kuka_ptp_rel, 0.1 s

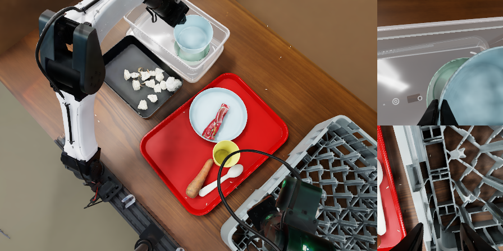R joints 22 78 64 -67 6 35, 238 -171 151, 16 -3 -99, -23 -97 0, 33. L joints 21 124 107 -49 19 19, 507 374 132, 48 -18 -86, -9 -98 15, 5. Camera 142 4 772, 20 18 -96, 70 -72 1

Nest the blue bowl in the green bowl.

R: GRIP(33.2)
L: PTP_REL {A1 0.09, A2 0.14, A3 -1.16, A4 1.47, A5 0.18, A6 -0.07}
L: GRIP(0.0)
